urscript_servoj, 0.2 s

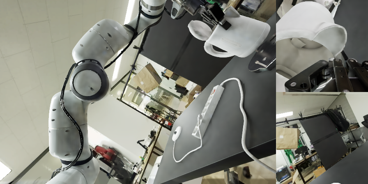R joints -53 58 18 -47 -10 91 -151, 540 -494 220, -9 20 -98, -93 -36 1, 7. Camera -77 -552 315, 75 65 13, 41 -29 -86
servoj([-0.9177, 1.0150, 0.3181, -0.8157, -0.1659, 1.5910, -2.6432])
rq_move(235)

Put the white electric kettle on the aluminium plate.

servoj([-0.9028, 1.0948, 0.3114, -0.7635, -0.1703, 1.6193, -2.6479])
rq_move(255)
